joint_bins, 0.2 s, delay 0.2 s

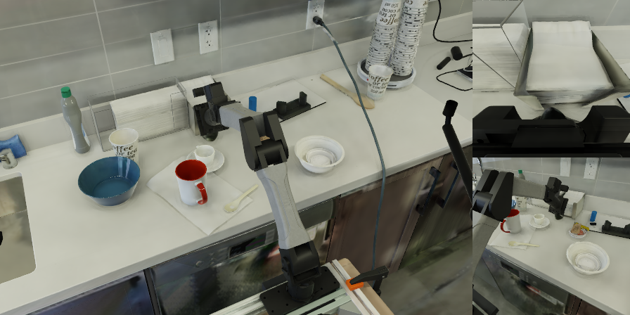R joints -2 137 115 -16 0 0, 627 -24 23, 78 -2 -62, -3 -100 0, 45. Camera -475 401 921, 68 -33 -65, -44 -90 -1

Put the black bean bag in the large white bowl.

124 102 94 139 130 131 134
